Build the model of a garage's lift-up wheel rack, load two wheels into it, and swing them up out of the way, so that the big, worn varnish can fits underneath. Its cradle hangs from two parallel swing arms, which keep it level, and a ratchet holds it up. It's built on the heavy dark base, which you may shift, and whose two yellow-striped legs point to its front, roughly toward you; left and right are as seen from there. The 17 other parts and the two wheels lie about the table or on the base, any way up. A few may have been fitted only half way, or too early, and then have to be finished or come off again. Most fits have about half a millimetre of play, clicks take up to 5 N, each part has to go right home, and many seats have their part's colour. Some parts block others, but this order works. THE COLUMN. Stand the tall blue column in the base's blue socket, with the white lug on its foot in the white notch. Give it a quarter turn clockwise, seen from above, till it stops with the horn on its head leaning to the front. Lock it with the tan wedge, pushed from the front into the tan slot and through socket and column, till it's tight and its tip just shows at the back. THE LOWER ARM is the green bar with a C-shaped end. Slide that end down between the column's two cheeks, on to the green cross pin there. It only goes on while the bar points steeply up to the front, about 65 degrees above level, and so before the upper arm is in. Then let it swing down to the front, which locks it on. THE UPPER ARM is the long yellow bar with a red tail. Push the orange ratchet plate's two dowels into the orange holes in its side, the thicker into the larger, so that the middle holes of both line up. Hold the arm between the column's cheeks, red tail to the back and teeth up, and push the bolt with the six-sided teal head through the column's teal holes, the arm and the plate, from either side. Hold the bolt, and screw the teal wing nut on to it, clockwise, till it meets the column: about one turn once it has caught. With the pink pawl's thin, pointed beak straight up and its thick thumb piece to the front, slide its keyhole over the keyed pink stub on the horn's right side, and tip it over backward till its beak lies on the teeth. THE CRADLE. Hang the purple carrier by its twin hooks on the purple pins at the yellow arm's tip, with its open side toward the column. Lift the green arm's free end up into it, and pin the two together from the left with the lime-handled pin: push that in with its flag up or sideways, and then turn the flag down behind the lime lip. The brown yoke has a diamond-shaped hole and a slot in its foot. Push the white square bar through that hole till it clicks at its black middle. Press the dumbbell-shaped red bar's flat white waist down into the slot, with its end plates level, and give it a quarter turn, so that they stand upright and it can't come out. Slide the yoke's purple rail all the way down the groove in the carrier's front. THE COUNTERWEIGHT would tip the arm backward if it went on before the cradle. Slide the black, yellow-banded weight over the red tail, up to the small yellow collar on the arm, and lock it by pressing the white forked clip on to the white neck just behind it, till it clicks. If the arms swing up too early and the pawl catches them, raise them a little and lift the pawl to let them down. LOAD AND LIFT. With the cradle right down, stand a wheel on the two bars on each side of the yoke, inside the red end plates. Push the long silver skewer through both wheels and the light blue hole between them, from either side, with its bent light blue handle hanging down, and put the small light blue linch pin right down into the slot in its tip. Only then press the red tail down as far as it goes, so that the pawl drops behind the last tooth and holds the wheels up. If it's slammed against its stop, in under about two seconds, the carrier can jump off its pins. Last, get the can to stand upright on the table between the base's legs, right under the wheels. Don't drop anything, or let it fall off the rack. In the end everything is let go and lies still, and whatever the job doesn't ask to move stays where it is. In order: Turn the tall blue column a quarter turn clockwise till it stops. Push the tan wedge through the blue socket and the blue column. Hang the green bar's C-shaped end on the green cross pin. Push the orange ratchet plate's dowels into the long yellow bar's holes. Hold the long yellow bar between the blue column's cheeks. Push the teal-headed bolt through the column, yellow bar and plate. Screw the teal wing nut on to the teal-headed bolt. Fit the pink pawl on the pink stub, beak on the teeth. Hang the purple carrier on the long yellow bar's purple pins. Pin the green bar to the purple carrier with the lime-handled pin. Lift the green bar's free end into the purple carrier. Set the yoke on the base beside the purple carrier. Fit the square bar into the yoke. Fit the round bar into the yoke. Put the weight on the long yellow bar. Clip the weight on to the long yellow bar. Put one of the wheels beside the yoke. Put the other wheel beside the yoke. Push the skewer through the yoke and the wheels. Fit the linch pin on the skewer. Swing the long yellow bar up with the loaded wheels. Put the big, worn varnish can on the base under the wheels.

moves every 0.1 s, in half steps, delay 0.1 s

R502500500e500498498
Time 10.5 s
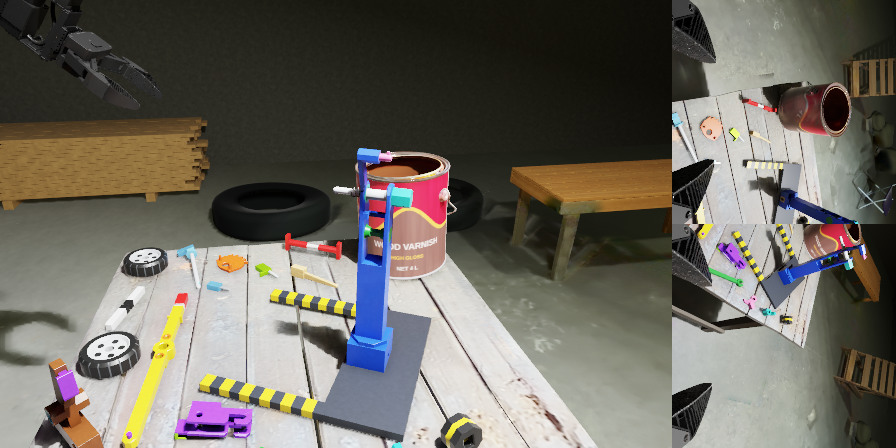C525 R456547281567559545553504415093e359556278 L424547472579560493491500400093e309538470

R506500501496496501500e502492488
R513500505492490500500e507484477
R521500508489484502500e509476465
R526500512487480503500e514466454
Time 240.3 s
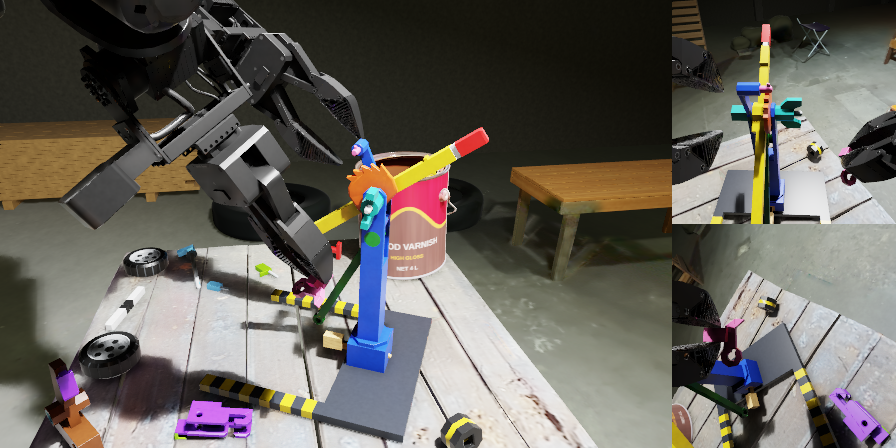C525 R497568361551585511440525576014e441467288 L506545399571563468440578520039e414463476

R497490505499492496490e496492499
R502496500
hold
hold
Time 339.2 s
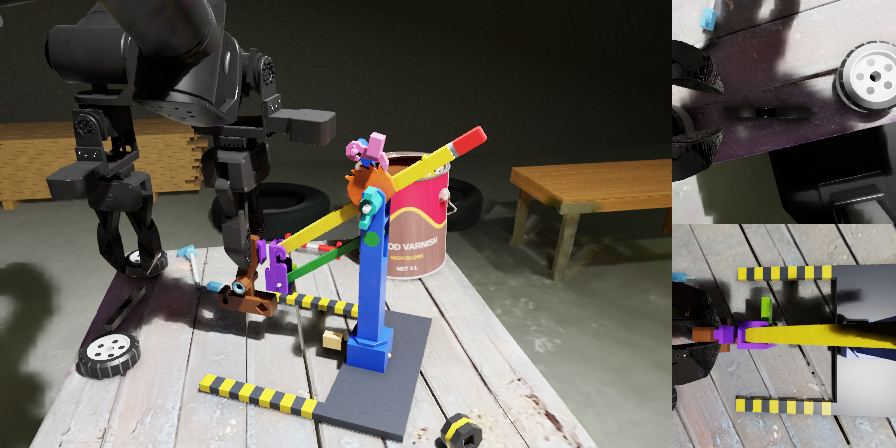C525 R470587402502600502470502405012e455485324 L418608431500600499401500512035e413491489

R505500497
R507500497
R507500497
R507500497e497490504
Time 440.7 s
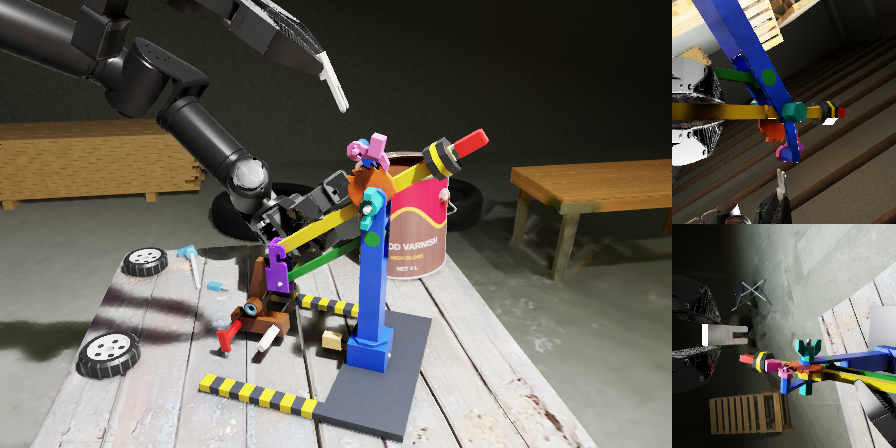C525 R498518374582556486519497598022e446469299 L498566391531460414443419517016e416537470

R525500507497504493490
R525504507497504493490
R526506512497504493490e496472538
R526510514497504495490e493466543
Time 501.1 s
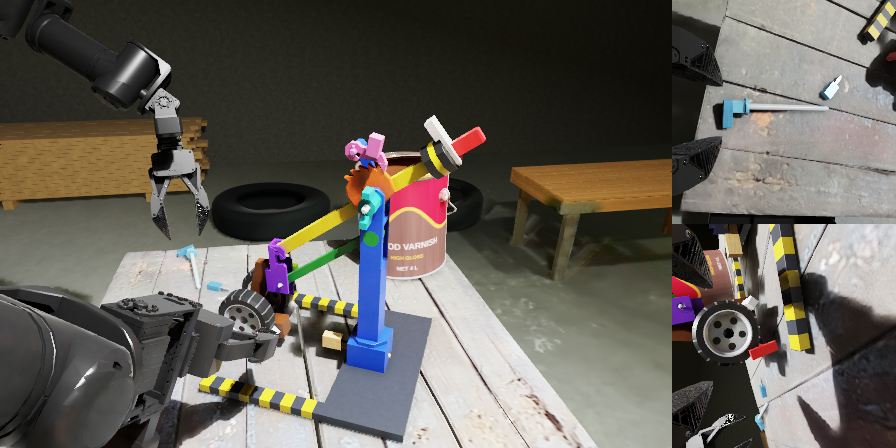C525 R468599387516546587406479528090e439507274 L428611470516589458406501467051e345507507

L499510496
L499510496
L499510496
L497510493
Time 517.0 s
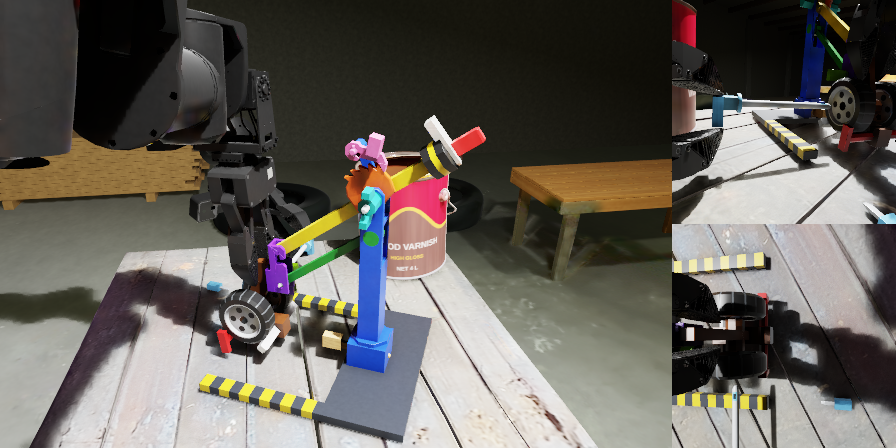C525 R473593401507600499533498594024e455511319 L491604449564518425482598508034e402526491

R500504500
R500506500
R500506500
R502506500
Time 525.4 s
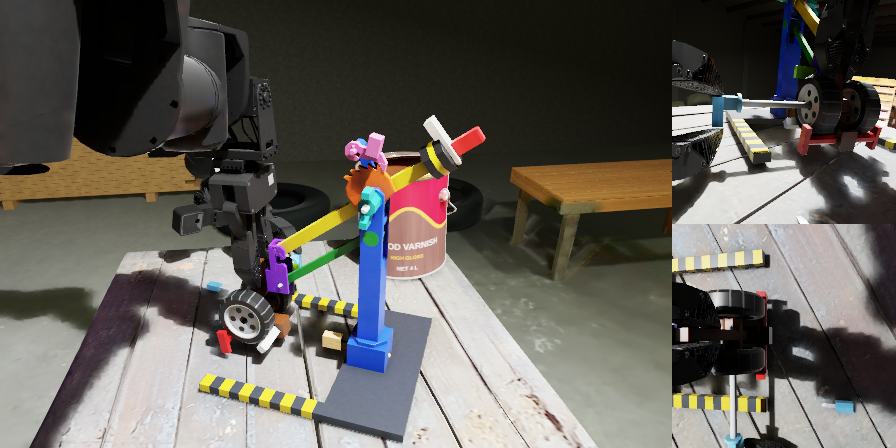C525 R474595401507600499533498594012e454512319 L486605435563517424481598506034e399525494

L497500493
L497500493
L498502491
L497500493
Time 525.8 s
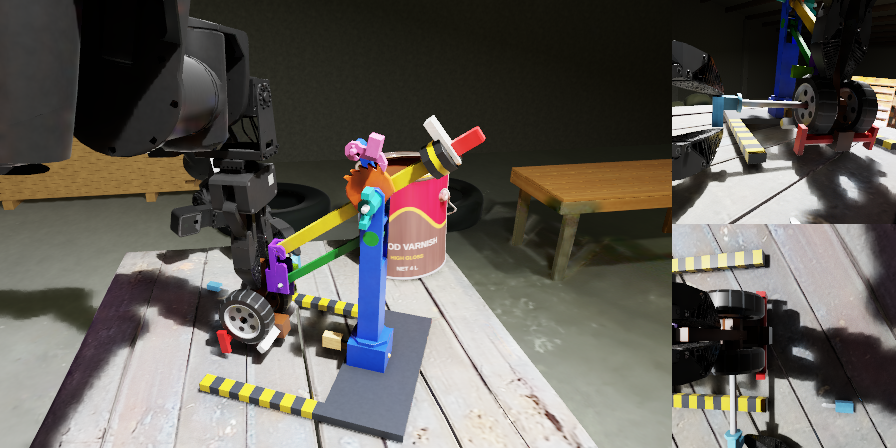C525 R474595401507600499533498594012e454512319 L486605434563517424481598506034e399524494

L497500493
L495500493
L497500493
L497500493
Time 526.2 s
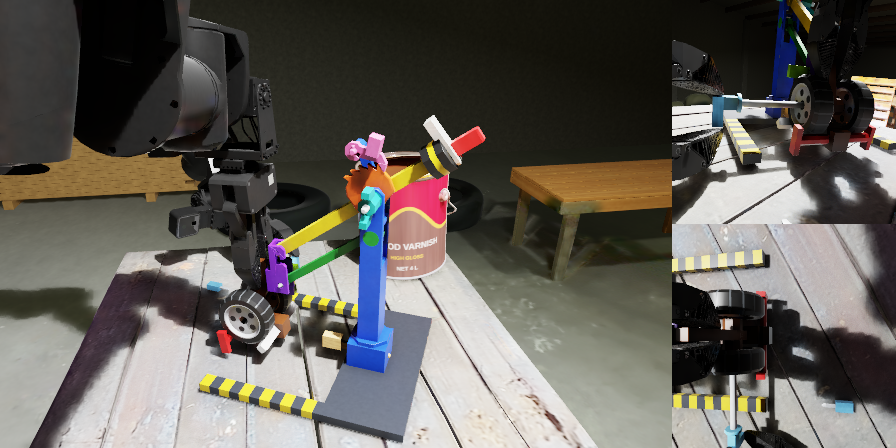C525 R474595401507600499533498594012e454512319 L485605433563517424481598506034e399524494

L496502491
L497502493
L497500493
L496500491
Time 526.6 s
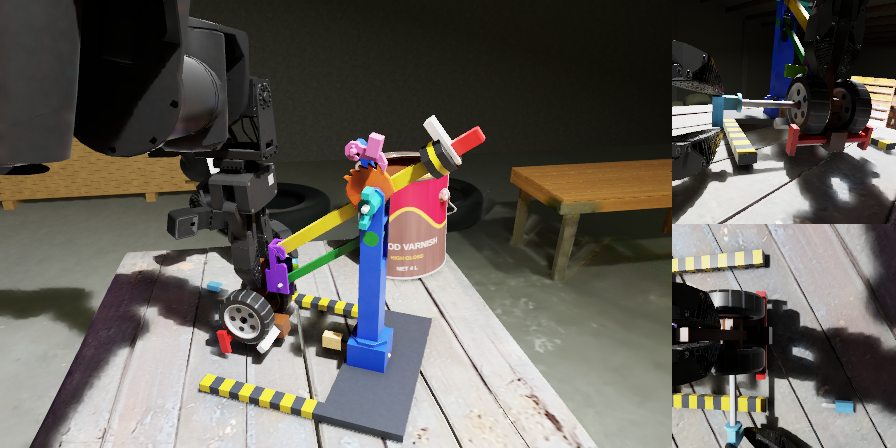C525 R474595401507600499533498594012e454512319 L485605432563517424481598506034e399524494

L495502493
L497502493
L496500491
L495500493
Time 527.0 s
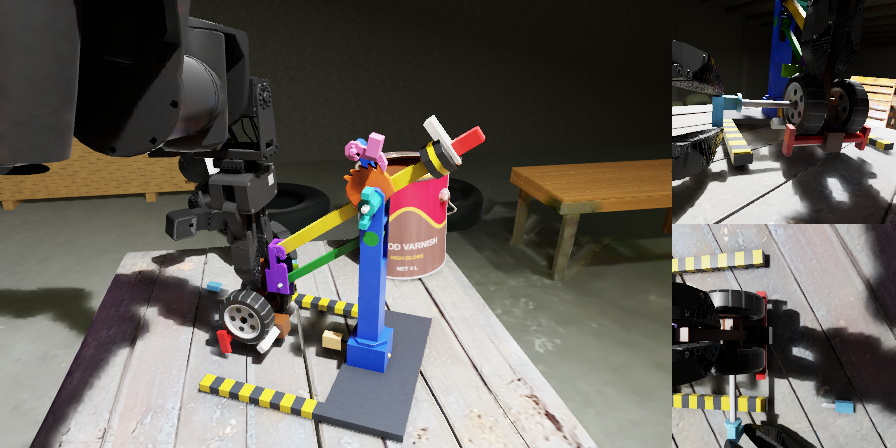C525 R474595401507600499533498594012e454512319 L485605431563517424481598506034e398524495

L497502493
L496502491
L496502491
L496502491
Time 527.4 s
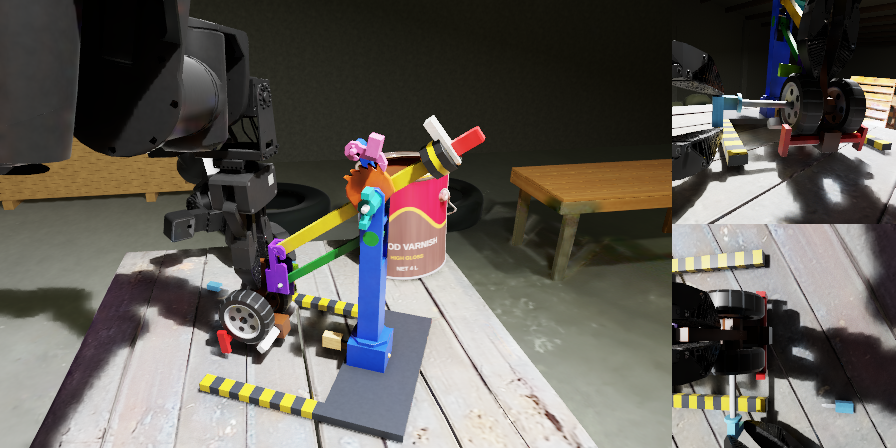C525 R474595401507600499533498594012e454512319 L484605429563517424481598506034e398524495

L496502491
L496502491
L494502491
L494502489
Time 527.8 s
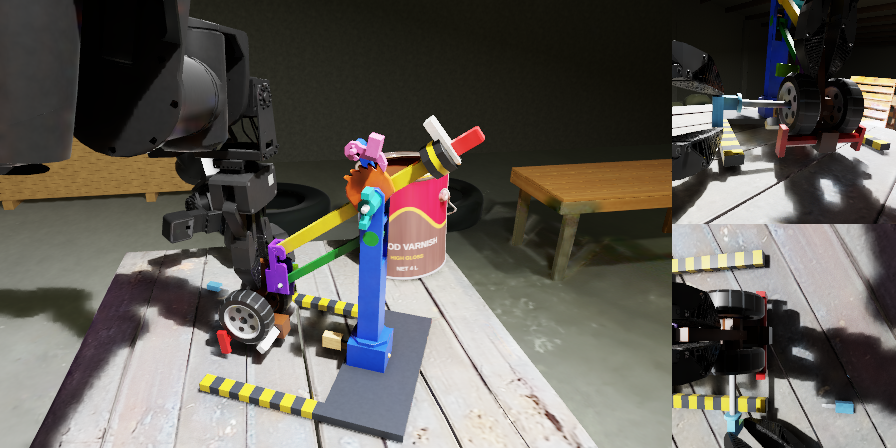C525 R474595401507600499533499594012e454512319 L484605429563517424482598506034e398524495

L494502491
L494502491
L494502489
L496502489
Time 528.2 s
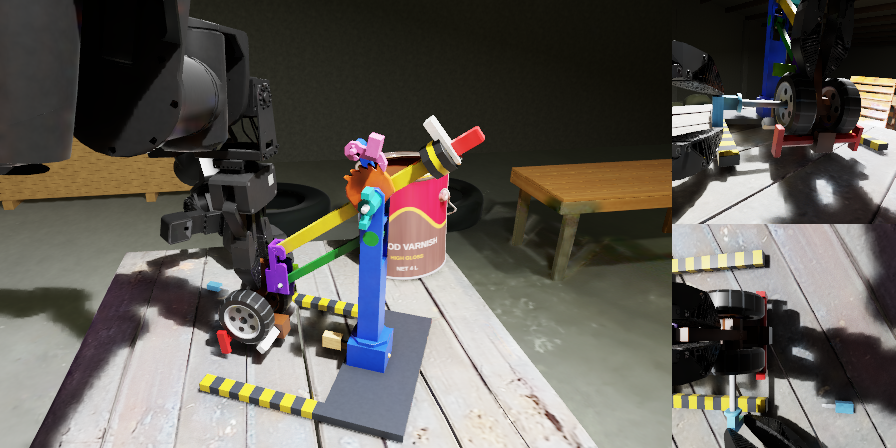C525 R474595401507600499533499594012e454512319 L483605427563517424482598506034e398524495

L496500491
L494500491
L496502491
L496502491
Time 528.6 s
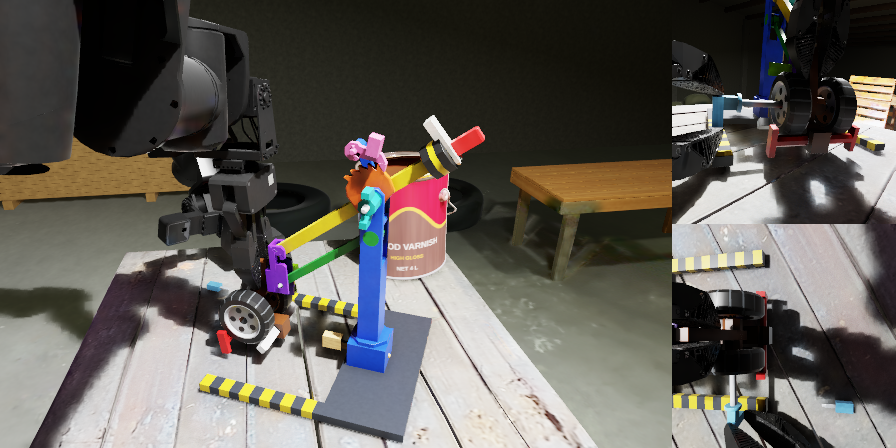C525 R474595401507600499533498594012e454512319 L483605426563517424481598506034e397524495

L494502489
L494502489
L494502489
L494502489
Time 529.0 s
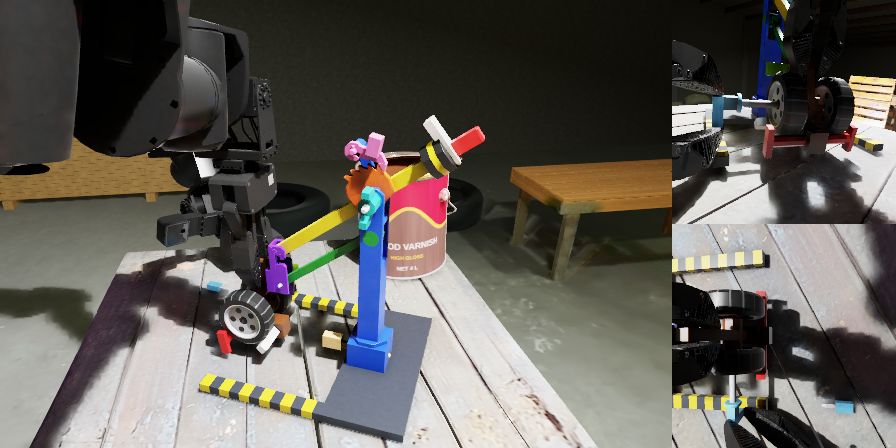C525 R474595401507600499533498594012e454512319 L483605425563517425482598506034e397524495

L494502489
L494502489
L494502489
L494502489
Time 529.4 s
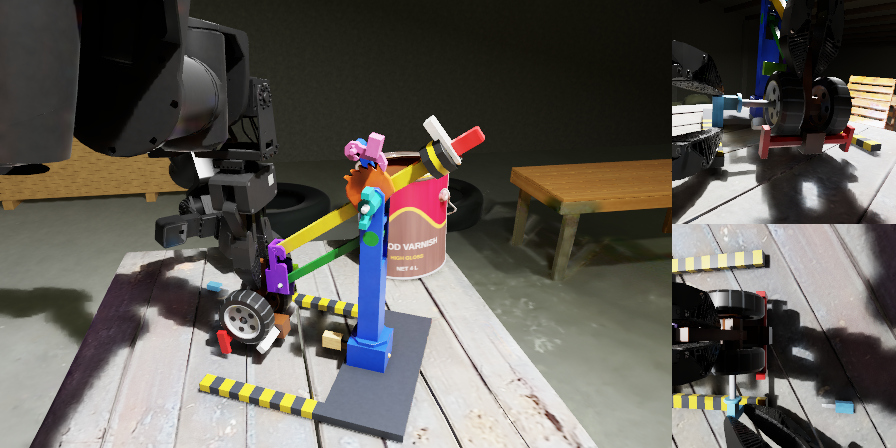C525 R474595401507600499533498594012e454512319 L482605424563517425482598506034e397524495

L494502489
L493502486
L494502489
L494502489
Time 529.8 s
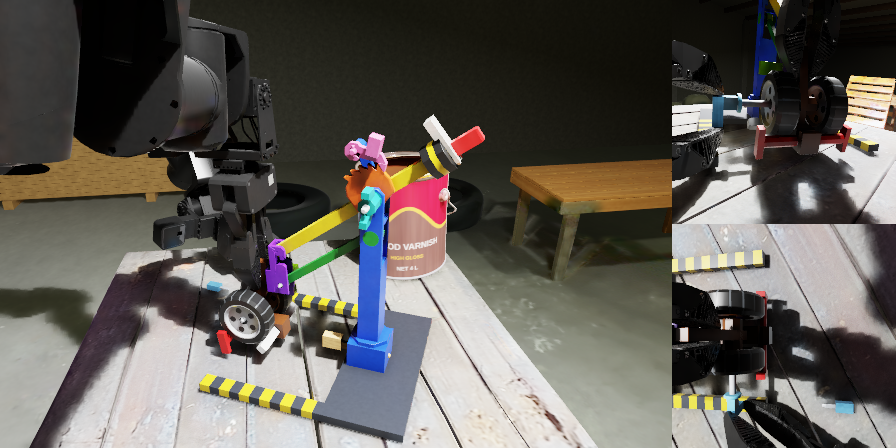C525 R474595401507600499533499594012e454512319 L482605423564517425482598506034e397524495

L492502488
L492502488
L492502488
L492502488
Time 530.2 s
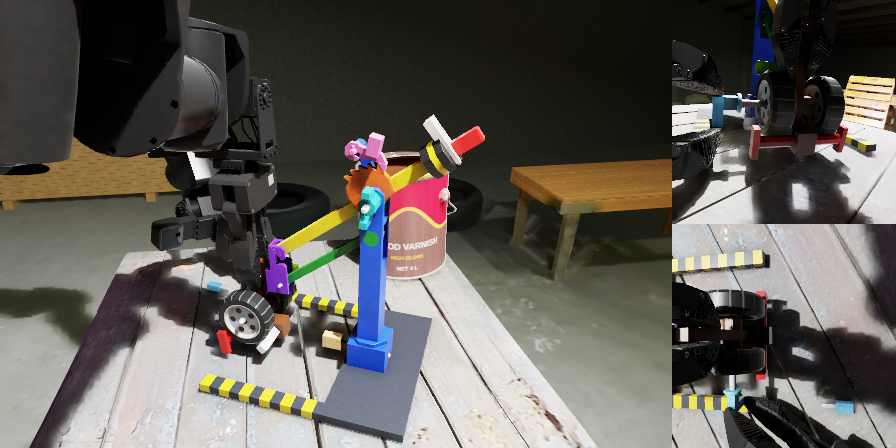C525 R474595401507600499533498594012e454512319 L481605421564517425482598506034e397524495

L494502489
L494502489
L493502486
L492502488
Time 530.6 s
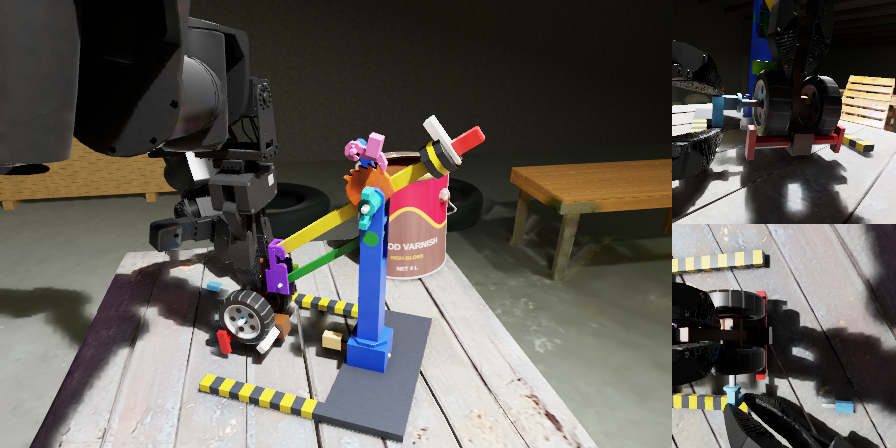C525 R474595401507600499533498594012e454512319 L481605420564517425482598506034e397525495

L492502488
L492502488
L494502489
L494502489
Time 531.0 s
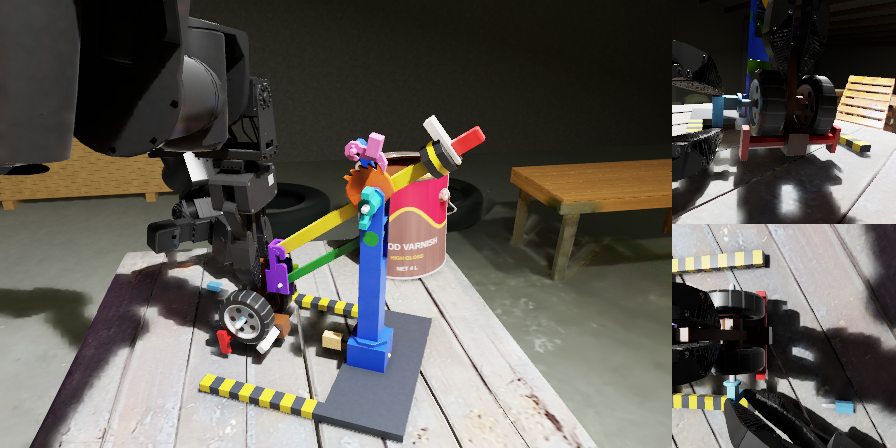C525 R474595401507600499533498594012e454512319 L480605419564517425482598506034e397525495

L493502486
L492502488
L494502491
L495502493
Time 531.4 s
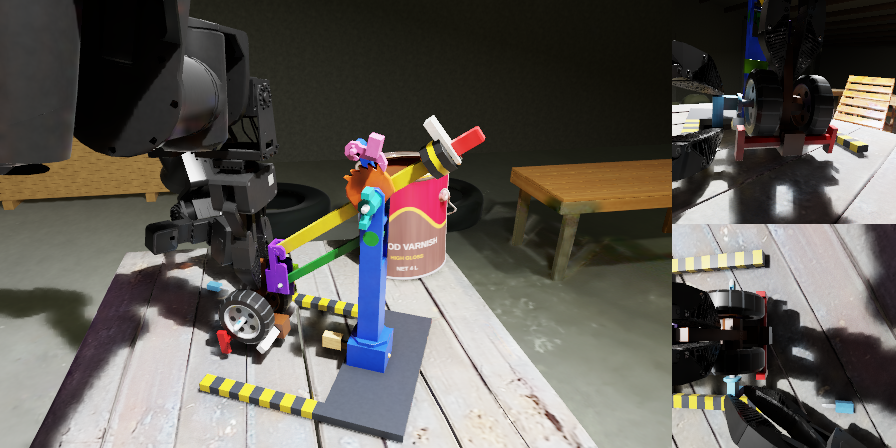C525 R474595401507600499533498594012e454512319 L480605418564517425482598506034e397525495

L495502495
L495502495
L495502495
L497502495
L497502495
L497500495
L496500497
hold
hold
L498500498498498500490
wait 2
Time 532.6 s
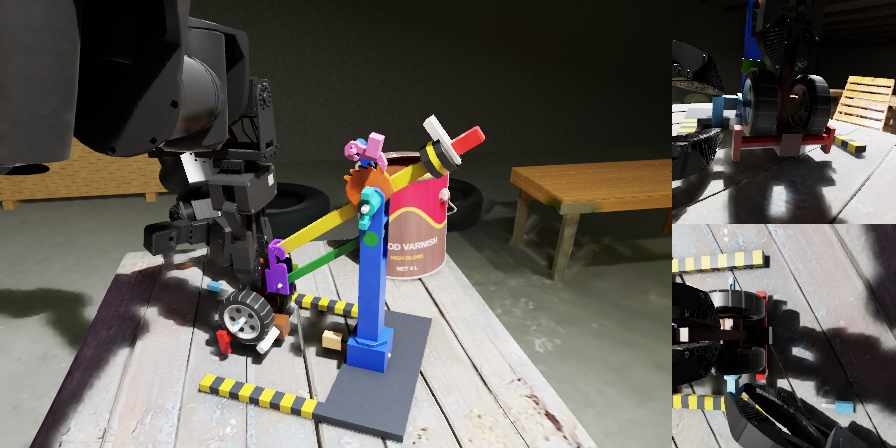C525 R474595401507600499533499594012e454512319 L480605417564516425481598506034e397525495

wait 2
L500498498
L501498496502500500490
L501498496
L501496496
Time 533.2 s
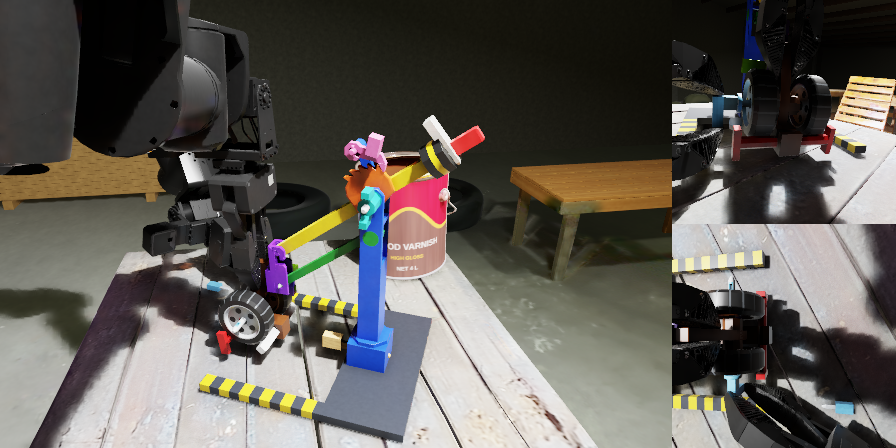C525 R474595401507600499533499594012e454512319 L479605417564517425481598506034e396525495

hold
hold
L502498500
L504498501
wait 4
L502498502500502498514
L502498502500502498511
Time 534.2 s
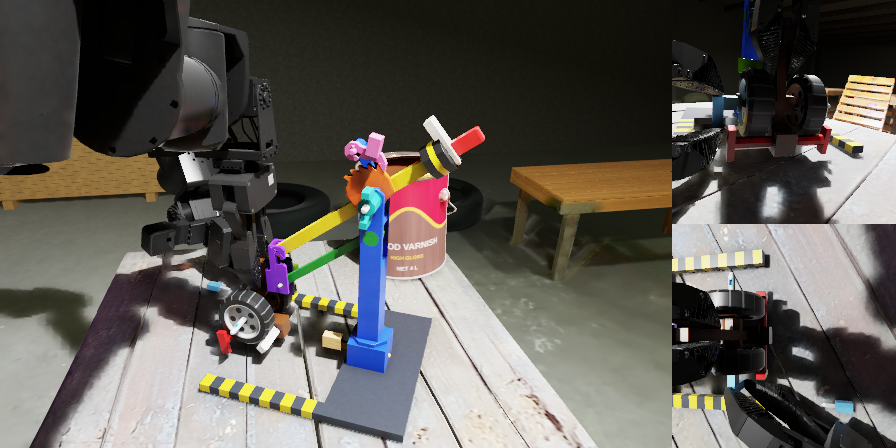C525 R474595401507600499533498594012e454512319 L479604416563517425481598506034e396525495

L502500502500500500509
hold
hold
hold
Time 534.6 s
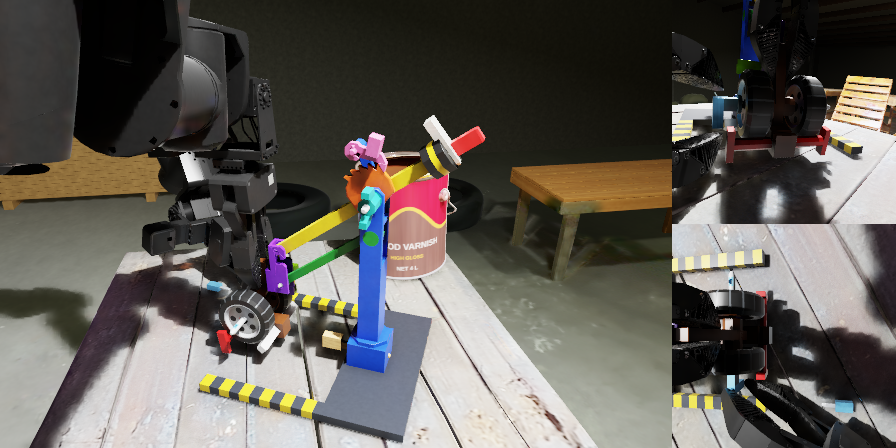C525 R474595401507600500533498594012e454512319 L479604416563517424481598506043e397525495

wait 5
L481494525e481490514
L445486568e447472536
L434484582e436468542
L463492551e462482523
L490492510
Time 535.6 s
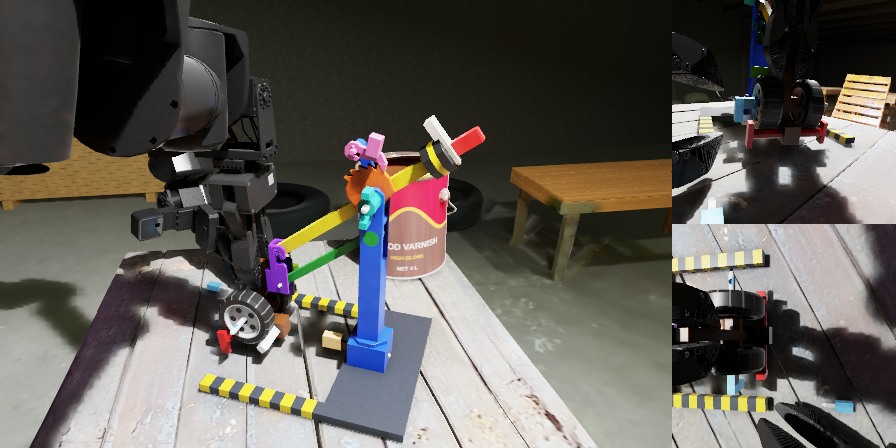C525 R474595401507600499533498594012e454512319 L470603427563518425481598507043e389521501

L501494496
L500496498
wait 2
R500500500500500500514
R500500500500500500513
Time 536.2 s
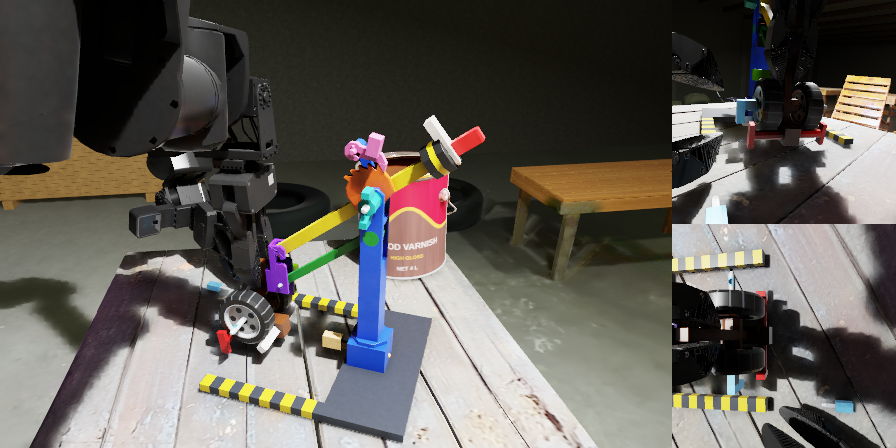C525 R474595401507600499533498594012e454512319 L470602428563517424481598507043e388520501

R500500500500500500511
hold
hold
hold
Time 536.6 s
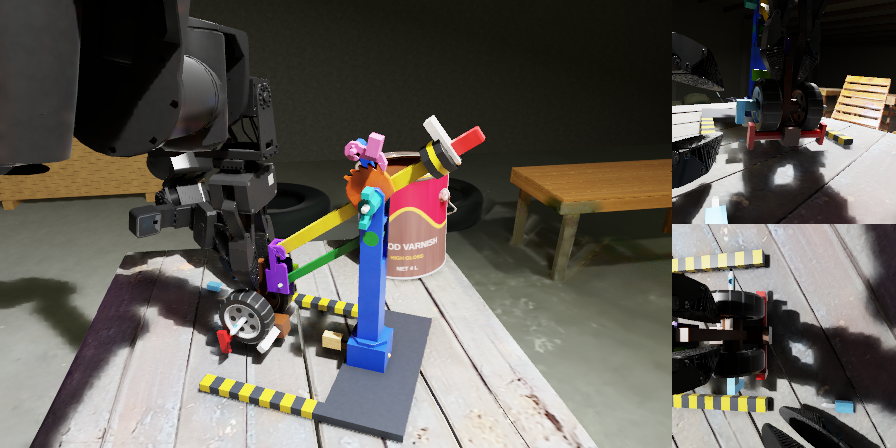C525 R474595401507600499533498594023e454511319 L470602428563517424481598506043e388520501

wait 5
R500468500e503486496
R496412501e506460491
R495390503e506450489
R501432504e504470493
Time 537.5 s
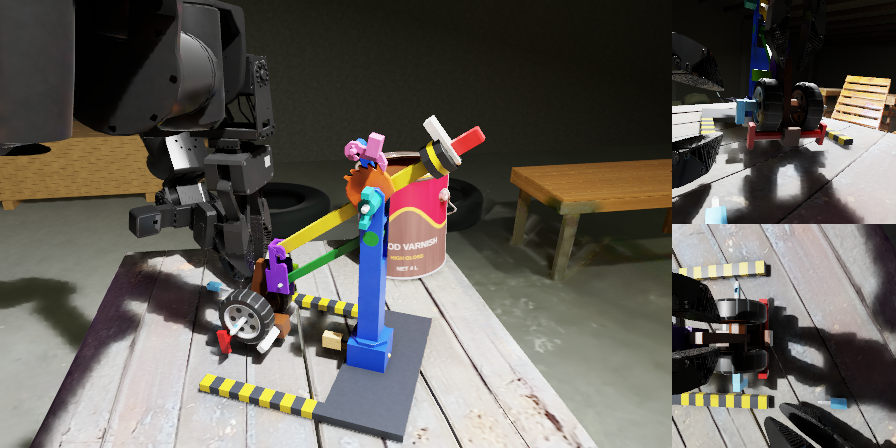C525 R472585401506600499533499594024e455508319 L470602428563517424481598506043e388520501

R502482500
hold
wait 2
L500468500
L500434500
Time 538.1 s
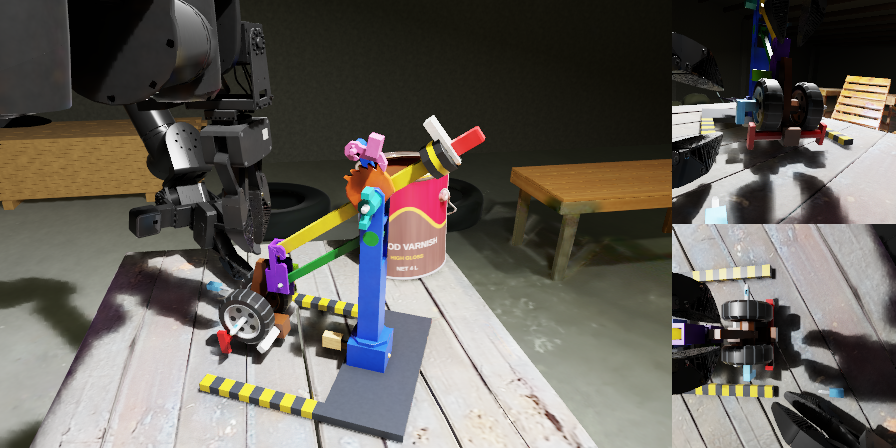C525 R473580402507600500533498594024e455505318 L470601428563517424481598506043e387519502

L502414500
L502412500
L502412500
L504412503
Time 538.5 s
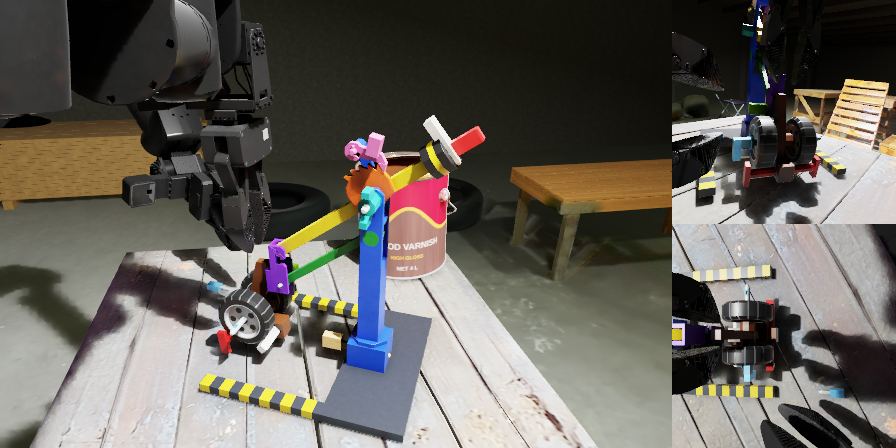C525 R473580401507600500533498594024e455505318 L470586427563518424481598507043e379512506

L504446501
L504480501
hold
hold
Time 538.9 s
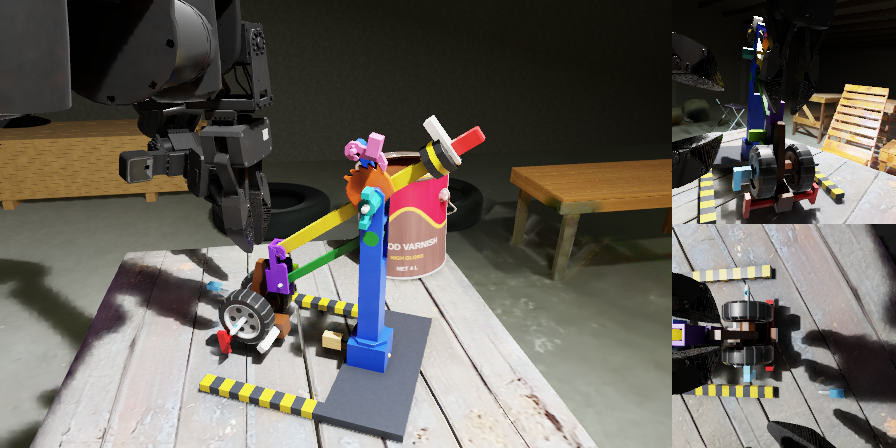C525 R473580401507600500533498594024e455505318 L470577428563517424482598506043e374509507

L497506493502502502500e504500499
L493520476507510508500e519502496
L483538454512522513500e539502492
L477554436519532516500e560502486
L466568429526540520500e576500479
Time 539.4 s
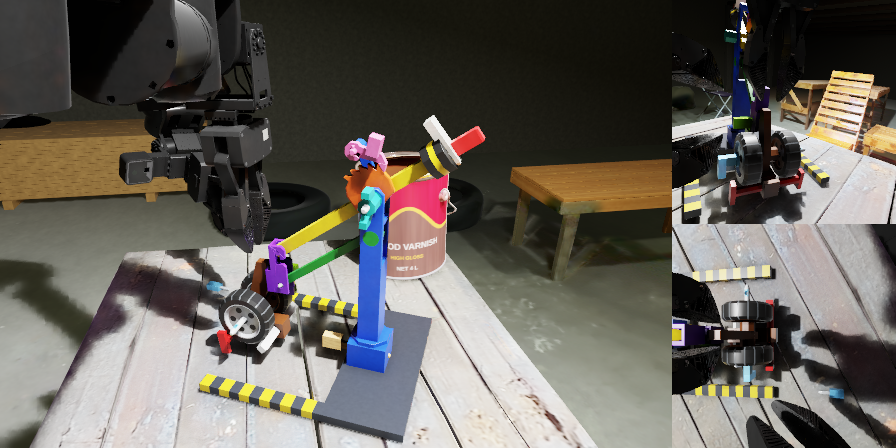C525 R473580401507600500533498594024e455505318 L468582421554525419476596514043e379509506

L454576429534548523500e588496472
L445580441542554523500e596490461
L442578463549556519500e600482452
L443576490556560516500e600476443
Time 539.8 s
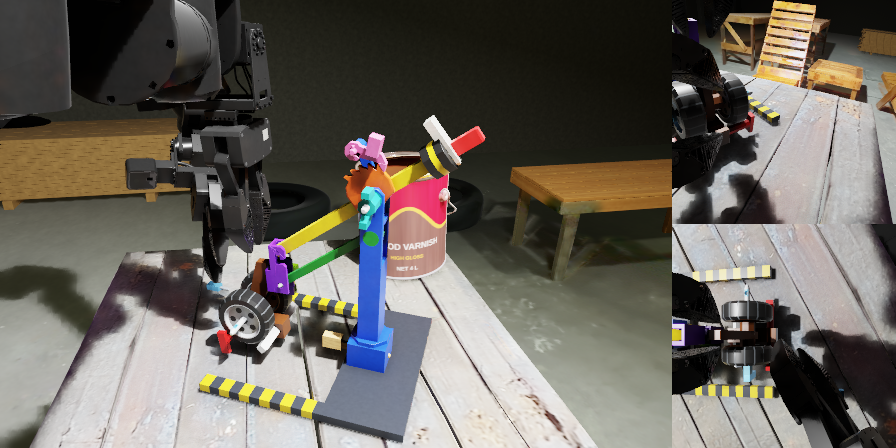C525 R473580401507600500533498594024e455505318 L457597409518553417472583548043e396508500

L449568518561560513500e598472435
L466552544564558507500e591466427
L480536565565558503500e584462424
L500518578561554501500e572462421
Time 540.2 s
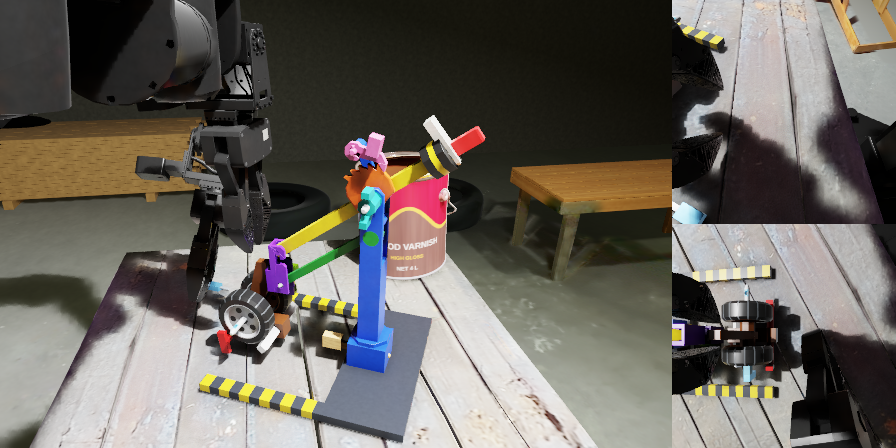C525 R473580401507600499533498594024e455505318 L447609413486581443490556582043e413503489

L517502583558548498500e561464425
L528490580552540495500e547466432
L533482566544534493500e535472442
L530480551534526495500e526478456
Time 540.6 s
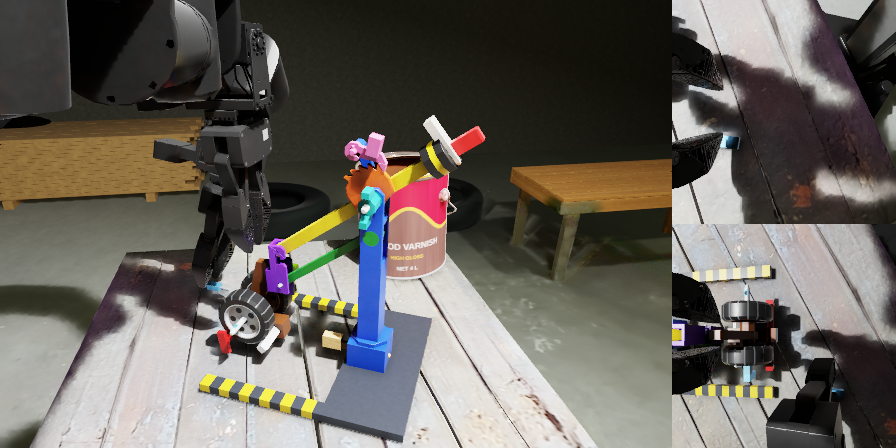C525 R473580401507600499533498594024e455505318 L448611429474596488522518596043e425496475

L520486531519514498500e514488472
L509496514509504498500e504494489
L503500507
hold
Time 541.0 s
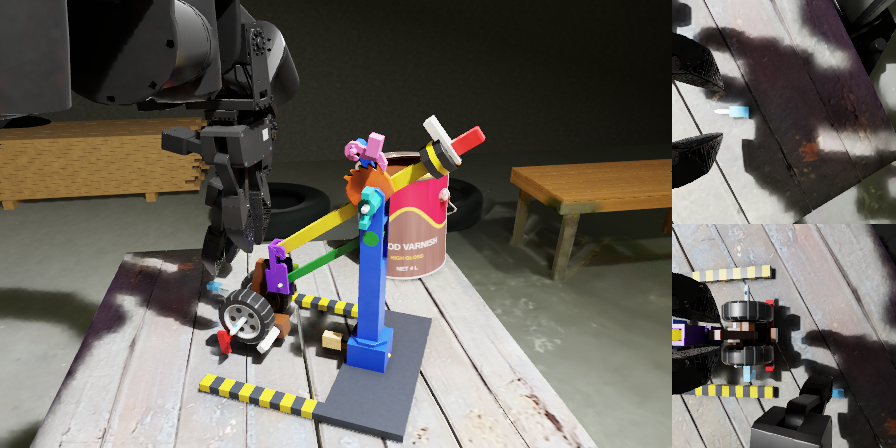C525 R473580401507600499533498594024e455505318 L453608436476597506534502594043e429493469

hold
hold
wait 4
L498508500500500500489
L496516501500500502489
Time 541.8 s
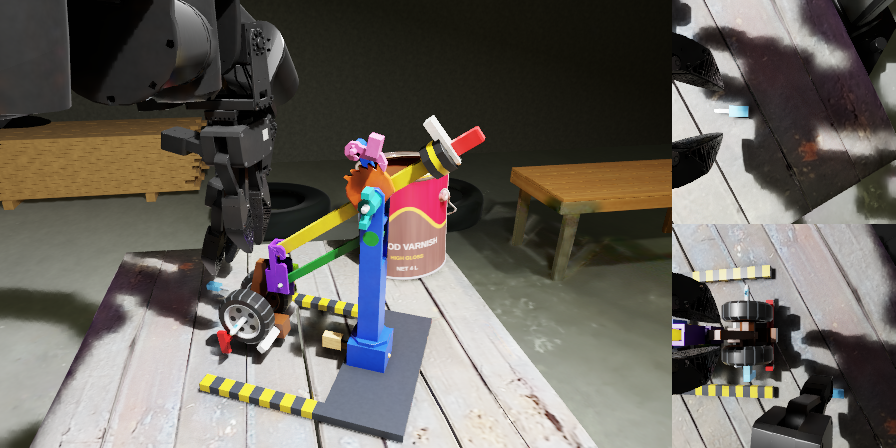C525 R473580401507600499533498594024e455505318 L453608436476597507534502594042e429493469

L494520501500502502491
L494514501
L494510499
L496512497
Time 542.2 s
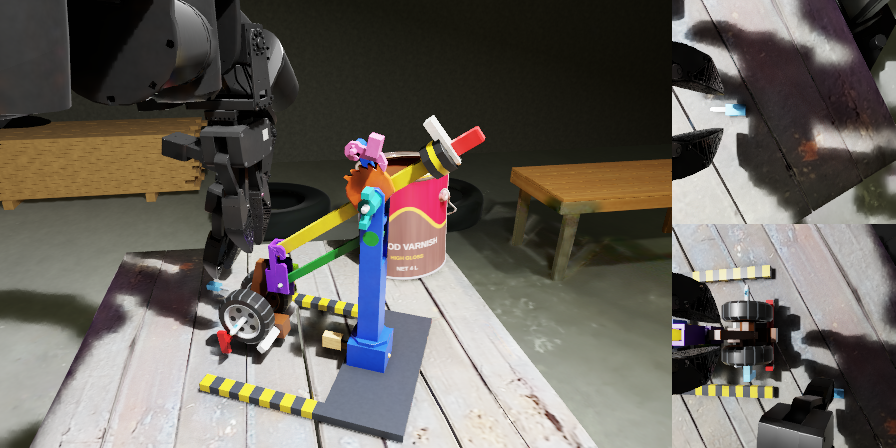C525 R473580401507600499533498594024e455505318 L452610436476597507534502594033e429494468

L495514497
L494514499
L496510497
L496510497
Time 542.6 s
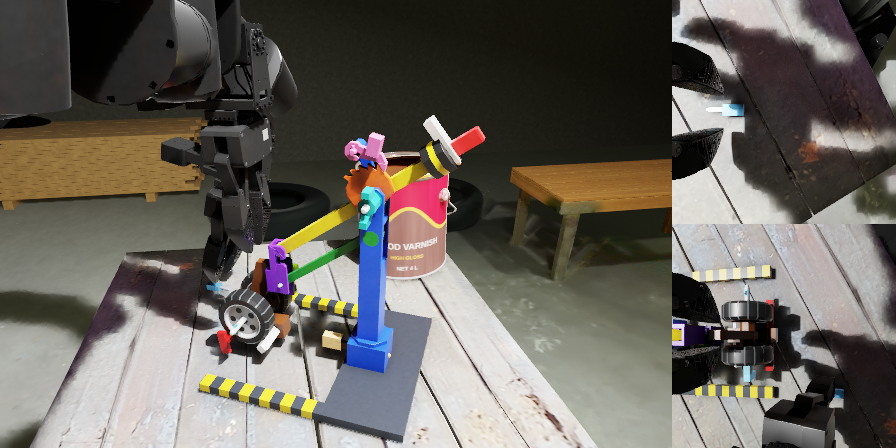C525 R473580401507600499533498594024e455505318 L452612436476597507534502594033e429496468

L496510499
L496512499
L498508498
L496508497
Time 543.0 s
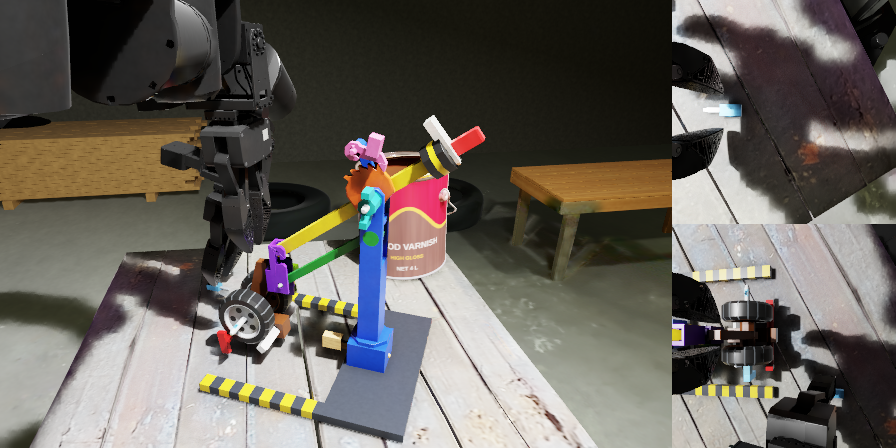C525 R473580401507600499533498594024e455505318 L451614436476597507535502594033e429497468

L498510500
L496512499
L496508497
L496508497
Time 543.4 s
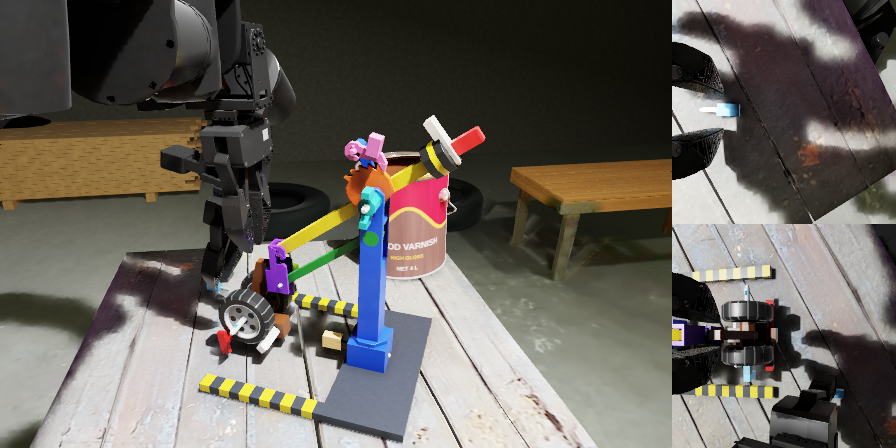C525 R473580401507600499533498594024e455505318 L451616437476597507535502594033e429498468

L496510499
L496510499
L496508499
L498506498
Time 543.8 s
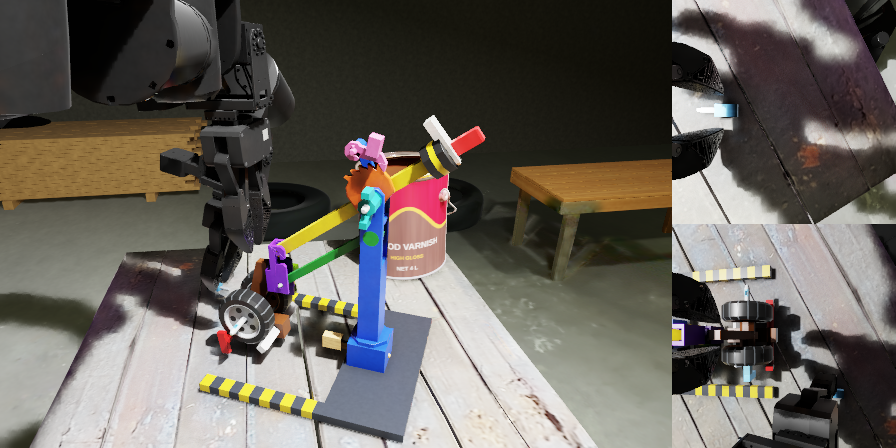C525 R473580401507600499533498594024e455505318 L450617437476597507535502594033e429498468

hold
hold
hold
L498502498498500500468
L500500500500500500468
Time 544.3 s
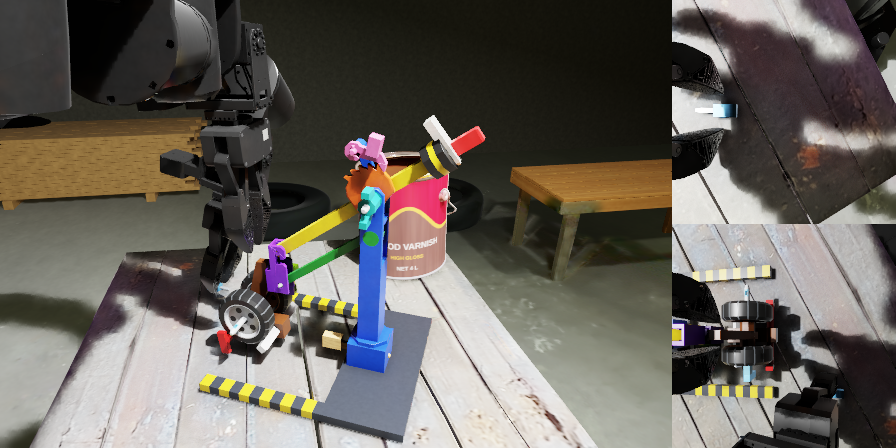C525 R473580401507600499533498594024e455505318 L450617437476597507534502594029e429499468

L498500500500500500476
L500500500500500500488
L500500500500500500488
L500500500500500500488
L500488502
L502474502
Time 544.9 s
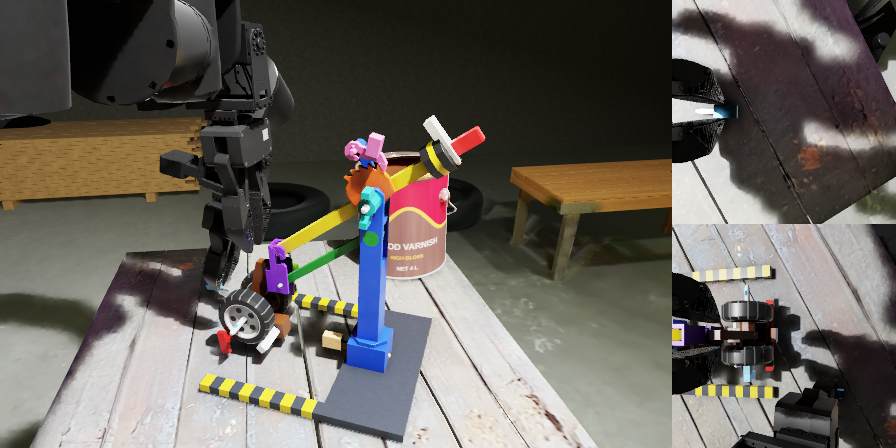C525 R473580401507600499533498594024e455505318 L450618436476597507534502594013e429499468

L504440503
L504416501
L505442503
L505480505
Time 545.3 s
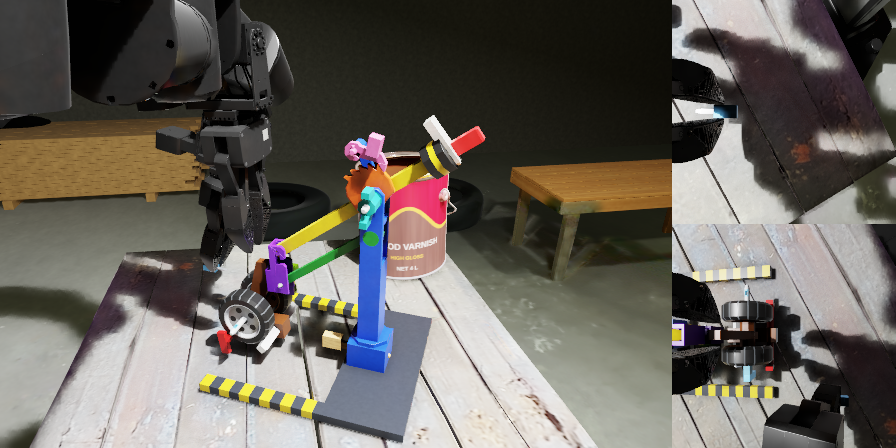C525 R473580401507600499533498594024e455505318 L450606436476597506534503594013e428492470

L499498504
hold
hold
hold
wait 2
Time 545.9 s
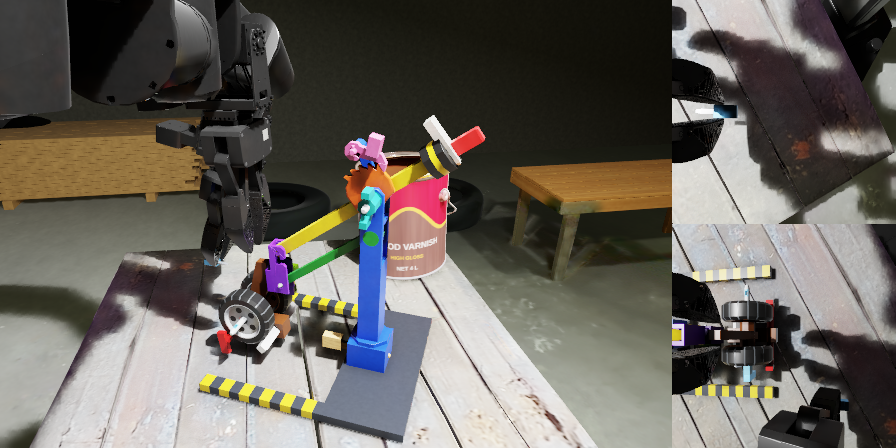C525 R473580401507600499533498594024e455504318 L451605436476597507534502594013e427491471

hold
R500474500
R500450500
R503432505
R503430505
R504456503e500460500
